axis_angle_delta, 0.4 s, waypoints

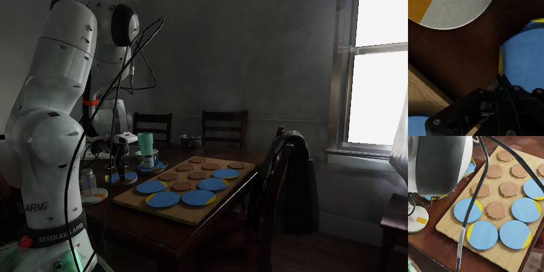R 339 366 38, 0 0 -100, 45 89 0, 2. Camera -123 -622 437, 69 69 -21, 70 -71 -4

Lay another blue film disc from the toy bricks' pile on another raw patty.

position: -0.1 -0.2 2.5; rotation: -0.27 0.87 0.40 0.2; gripper: 0.0
